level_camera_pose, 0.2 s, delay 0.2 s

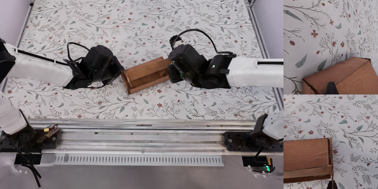R 130 625 430, -23 70 68, 94 -2 34, 0. L -67 687 458, 51 64 57, 64 -73 23, 0. Camera 750, 2 90 45, 100 -2 0
R533656357477570568594498534000 L483672364551564557564427523000

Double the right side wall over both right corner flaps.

R530651361476569568594499534000 L482673364550566556566429524000
